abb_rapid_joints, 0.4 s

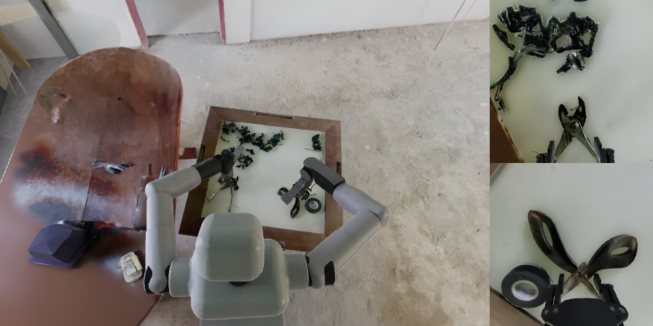R joints 75 55 -104 -82 -8 -8 63, 416 -311 14, 0 0 -100, 80 60 0, 50. L joints -80 9 110 -59 -135 59 38, 473 43 26, 0 0 -100, -50 -87 0, 69. Camera -99 -10 1314, 48 -2 -88, -5 -100 0
T_ROB_R: MoveAbsJ [75.0,55.2,-104.4,-81.9,-7.9,-7.9,62.7], vmax, fine, tool0;
T_ROB_R: g_MoveTo 50.4;
T_ROB_L: MoveAbsJ [-80.0,9.4,109.9,-59.5,-135.5,58.7,38.2], vmax, fine, tool0;
T_ROB_L: g_MoveTo 69.4;

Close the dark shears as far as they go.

T_ROB_R: MoveAbsJ [77.9,54.8,-108.6,-80.9,-7.4,-10.7,61.0], vmax, fine, tool0;
T_ROB_R: g_MoveTo 20.3;
T_ROB_L: MoveAbsJ [-79.0,8.9,109.9,-58.3,-134.0,58.5,37.1], vmax, fine, tool0;
T_ROB_L: g_MoveTo 69.9;
